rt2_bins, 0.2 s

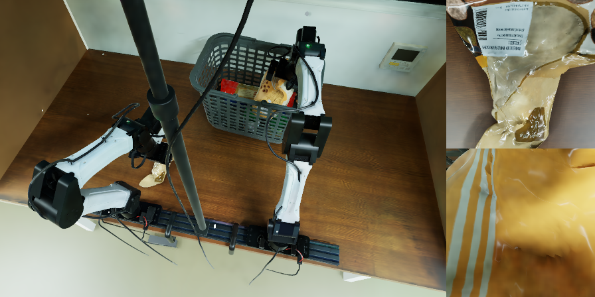R 513 -177 227, 43 25 -87, 0 -96 -27, 105. L 186 213 103, 23 1 -97, -1 -100 -1, 105. Camera -222 -116 963, 49 10 -86, 20 -98 0

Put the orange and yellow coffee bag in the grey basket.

0 128 127 127 127 128 128 115 128 128 128 128 128 128 28
